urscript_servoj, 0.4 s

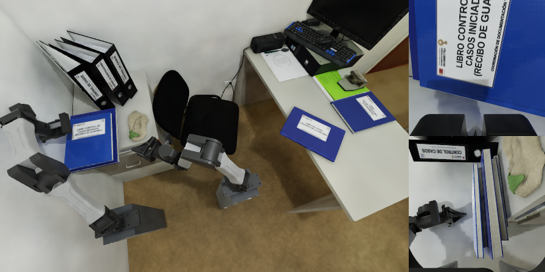R joints 56 126 50 71 7 90, 286 153 83, 66 75 -8, -5 -7 -100, 59. L joints 22 131 129 -74 7 108, 464 517 120, 25 -2 -97, -97 -7 -25, 0. Camera -92 -87 906, 41 -12 -91, -29 -96 0
servoj([0.9720, 2.1917, 0.8717, 1.2323, 0.1231, 1.5727]) # right
rq_move(53) # right
servoj([0.3863, 2.2921, 2.2444, -1.3002, 0.1155, 1.8790]) # left
rq_move(255) # left

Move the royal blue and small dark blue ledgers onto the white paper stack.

servoj([0.9742, 2.1963, 0.8717, 1.2323, 0.1279, 1.5765]) # right
servoj([0.3910, 2.2974, 2.2430, -1.3106, 0.1159, 1.8842]) # left
